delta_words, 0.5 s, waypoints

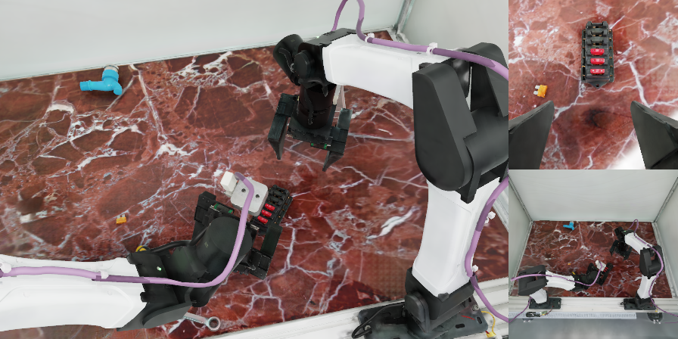R 93 647 470, 1 99 13, -96 -3 28, 84. L -17 641 309, 40 46 80, 89 3 -46, 82. Camera 724, 0 83 56, 100 0 0

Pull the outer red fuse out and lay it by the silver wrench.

R left 27 up 6 near 34 tipnear 19 cw 7 tipleft 5 close 1 L right 7 up 29 away 5 tipaway 3 tipright 3 close 1
